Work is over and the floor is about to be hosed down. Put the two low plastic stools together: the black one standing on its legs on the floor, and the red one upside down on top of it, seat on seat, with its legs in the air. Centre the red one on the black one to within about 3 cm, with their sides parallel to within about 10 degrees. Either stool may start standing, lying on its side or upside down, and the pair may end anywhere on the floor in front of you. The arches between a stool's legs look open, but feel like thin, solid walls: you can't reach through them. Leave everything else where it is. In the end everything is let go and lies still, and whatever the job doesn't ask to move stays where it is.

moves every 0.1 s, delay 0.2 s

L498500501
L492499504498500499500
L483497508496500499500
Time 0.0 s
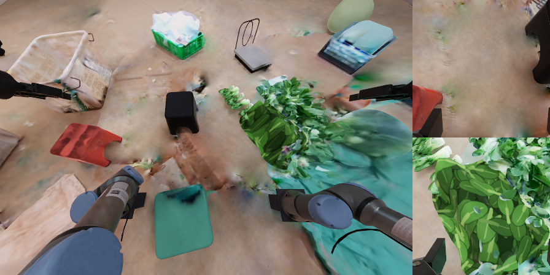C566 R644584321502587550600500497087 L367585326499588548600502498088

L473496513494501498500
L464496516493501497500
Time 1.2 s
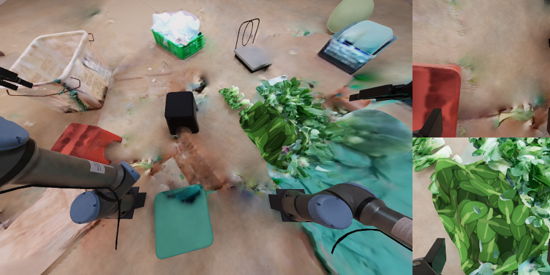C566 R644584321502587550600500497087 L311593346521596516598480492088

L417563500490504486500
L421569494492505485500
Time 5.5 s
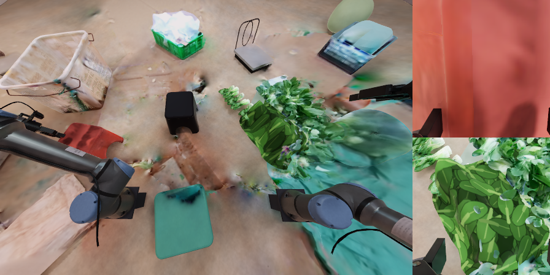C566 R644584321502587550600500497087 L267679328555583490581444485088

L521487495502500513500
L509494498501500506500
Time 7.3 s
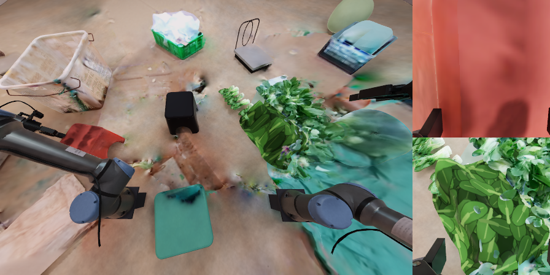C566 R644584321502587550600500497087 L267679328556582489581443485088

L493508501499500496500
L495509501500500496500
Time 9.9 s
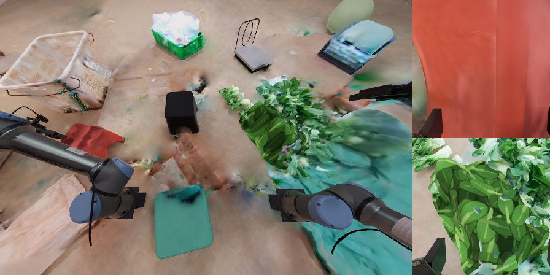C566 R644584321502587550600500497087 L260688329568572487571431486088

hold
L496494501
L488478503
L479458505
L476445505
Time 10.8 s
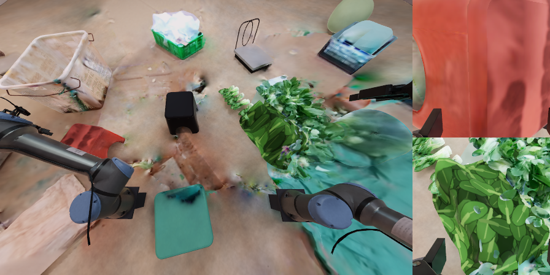C566 R644584321502587550600500497087 L251669331568572487571431486088

hold
hold
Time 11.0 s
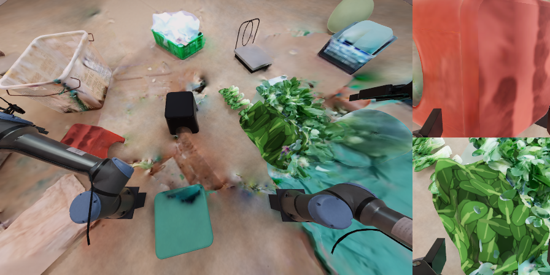C566 R644584321502587550600500497087 L251666331568572487571431486088

hold
L502505499
L508516499
L516529498
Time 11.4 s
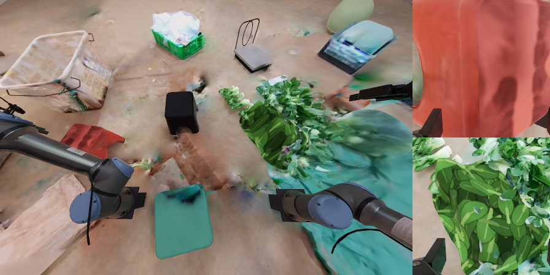C566 R644584321502587550600500497087 L251666331568572487571431486088

L524536497
L530539495
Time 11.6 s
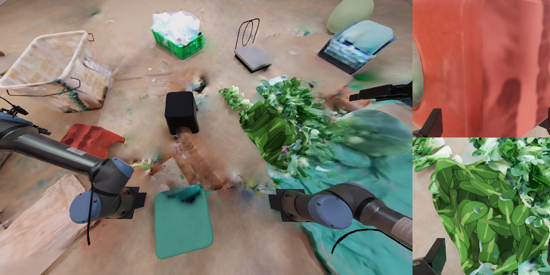C566 R644584321502587550600500497087 L252670330568572487571430487088

L530534494
L522523495
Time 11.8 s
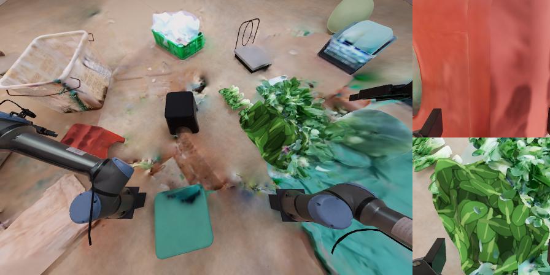C566 R644584321502587550600500497087 L257677330568572487571430486088

L511509498
L503501500
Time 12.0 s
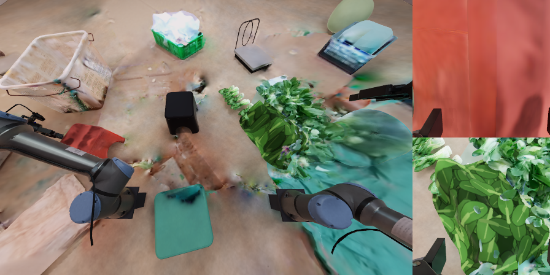C566 R644584321502587550600500497087 L262684328568572487570430486088

L500498501
L500498501
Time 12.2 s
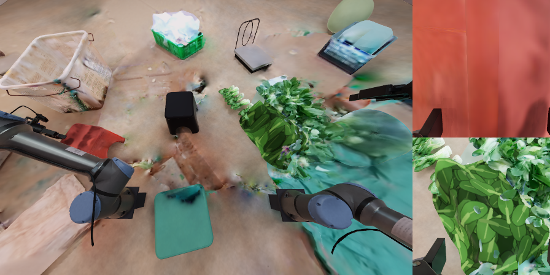C566 R644584321502587550600500497087 L264685328568572487571430486088

L500498501
hold
hold
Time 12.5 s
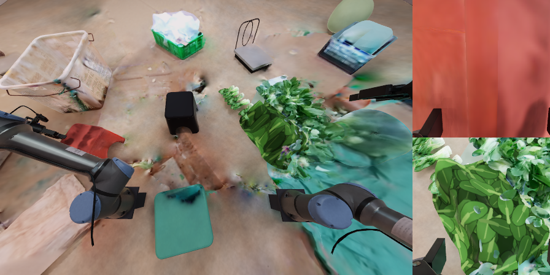C566 R644584321502587550600500497087 L264685328568572487571430486088

hold
hold
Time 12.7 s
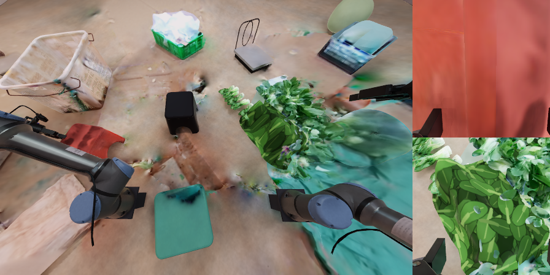C566 R644584321502587550600500497087 L264685328568572487571431486088

L515485497501500506500
L530470495502500513500
L539465493503500520500
L536473494503500521500
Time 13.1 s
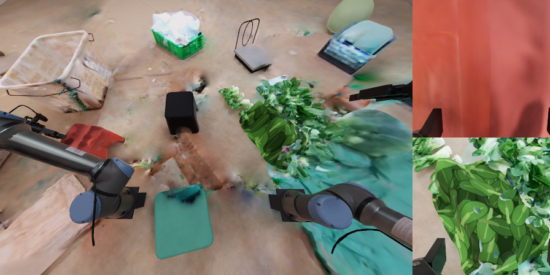C566 R644584321502587550600500497087 L266682328565575488573434486088

L534480493504500521500
L533480493504500521500
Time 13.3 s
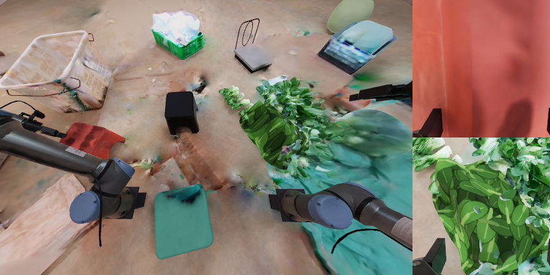C566 R644584321502587550600500497087 L273676327555583490581444485088

L521488495502500513500
L509495498500500506500
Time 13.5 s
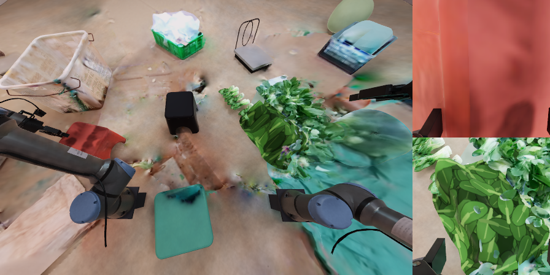C566 R644584321502587550600500497087 L281671325540591493590459483088

hold
hold
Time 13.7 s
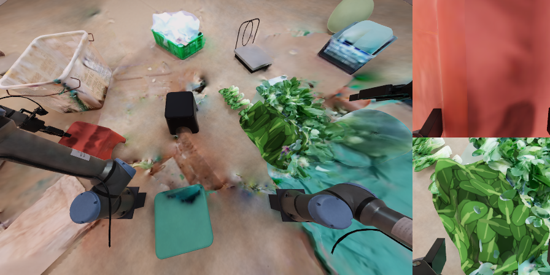C566 R644584321502587550600500497087 L283670325536593493592464483088

hold
hold
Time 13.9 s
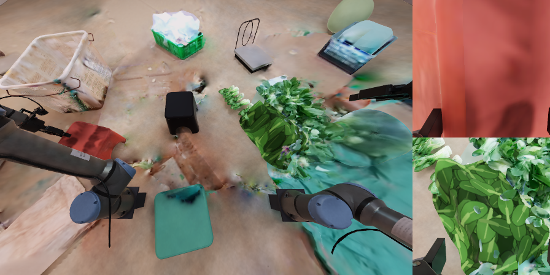C566 R644584321502587550600500497087 L283670325535593493592464483088

L506499499501500503500
L511497498501500506500
L516495497502500509500
